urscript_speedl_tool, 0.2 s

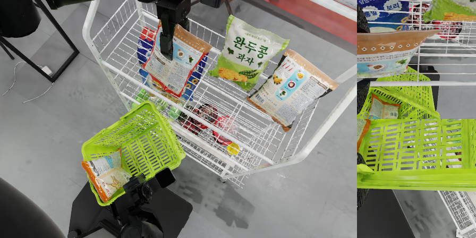R -123 881 21, 1 97 24, 52 20 -83, 7. L -7 612 384, 3 93 -36, -52 -29 -80, 60. Camera 749, 0 96 28, 100 0 0

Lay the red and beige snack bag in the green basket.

speedl(in_tool([0.000, 0.000, 0.000, 0.00, 0.00, 0.00]), a=5) # right
rq_move(255) # right
speedl(in_tool([-0.002, 0.001, 0.003, 0.01, 0.00, -0.02]), a=5) # left
rq_move(122) # left
